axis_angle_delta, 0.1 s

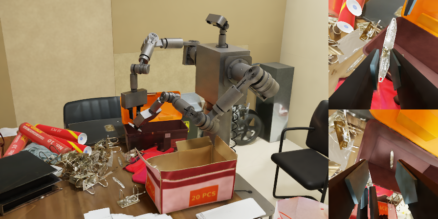R 458 -161 203, 0 0 -100, -94 -33 0, 41. L 465 -72 173, 36 -55 -75, -82 -57 2, 15. Camera 942 1680 934, -32 -88 -34, -94 34 0

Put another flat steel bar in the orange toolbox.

right position: 0.0 0.0 0.0; gripper: 3.9
left position: -2.0 -4.1 -0.5; rotation: -1.00 0.01 -0.07 1.5; gripper: 0.0
